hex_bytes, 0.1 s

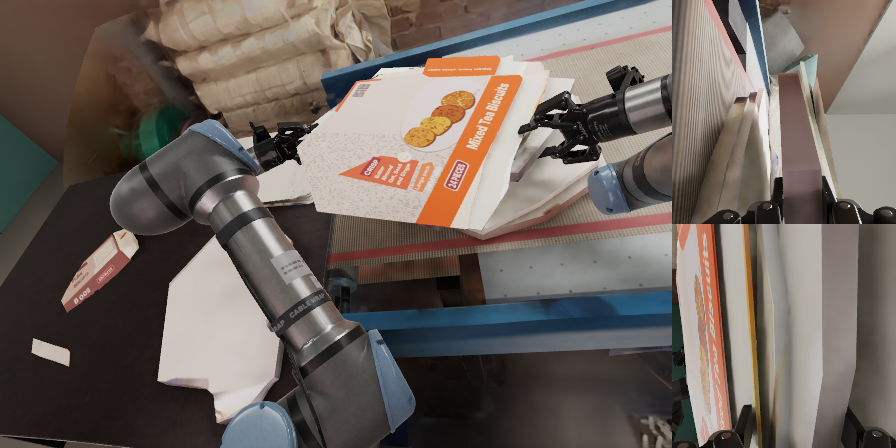R 178 595 607, -78 47 42, 36 88 -31, 62. L -281 603 856, 97 0 24, 0 -100 0, 26. Camera 899, -27 73 63, 94 35 0

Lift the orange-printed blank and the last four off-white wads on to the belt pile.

81F8127D9801809806B4080B7FB8467FF7EB804FFF
